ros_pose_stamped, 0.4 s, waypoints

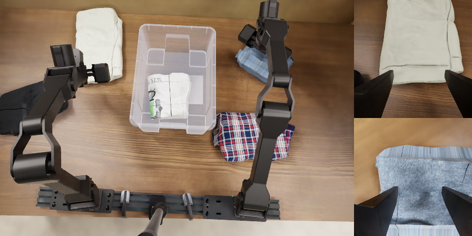R 560 -328 84, 33 -27 -90, -59 -81 3, 56. L 424 307 106, 61 5 -79, 13 -99 4, 64. Camera -13 -19 930, 32 0 -95, 5 -100 1
right_pose: {position: {x: 0.5601, y: -0.3278, z: 0.0837}, orientation: {x: 0.928, y: -0.300, z: 0.204, w: 0.081}}
right_gripper: {position: 0.0557}
left_pose: {position: {x: 0.4235, y: 0.3070, z: 0.1059}, orientation: {x: -0.943, y: -0.066, z: -0.325, w: 0.002}}
left_gripper: {position: 0.0639}

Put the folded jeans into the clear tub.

right_pose: {position: {x: 0.5764, y: -0.3373, z: 0.0692}, orientation: {x: 0.922, y: -0.312, z: 0.213, w: 0.082}}
left_pose: {position: {x: 0.4236, y: 0.3071, z: 0.1058}, orientation: {x: -0.943, y: -0.066, z: -0.325, w: 0.002}}
left_gripper: {position: 0.0636}
